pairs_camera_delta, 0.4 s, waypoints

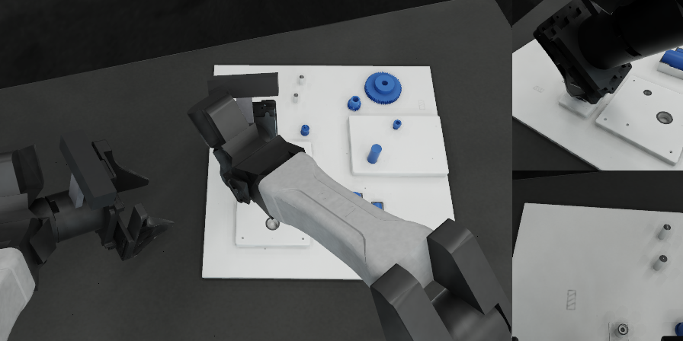R 1 -37 829, 7 -41 91, 99 -3 -10, 25. L -144 48 725, 78 -25 57, 53 76 -38, 73. Camera 763, -1 -44 -90

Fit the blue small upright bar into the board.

R: position x=+25 y=-36 z=-73 rotation rx=+5.2 ry=-6.3 rz=+1.4 grip=-1 | L: position x=+0 y=+0 z=+0 rotation rx=-0.1 ry=+0.1 rz=+0.0
